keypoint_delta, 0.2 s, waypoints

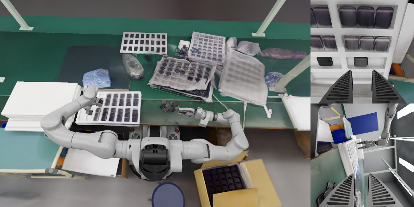R 212 1141 545, -98 4 21, 0 -98 18, 34. L -528 1201 579, -39 92 2, -4 1 -100, 51. Camera 1311, 1 88 47, 100 -1 0

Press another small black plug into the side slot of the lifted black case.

R501501501499503498500494499 L503489502498500502499500502
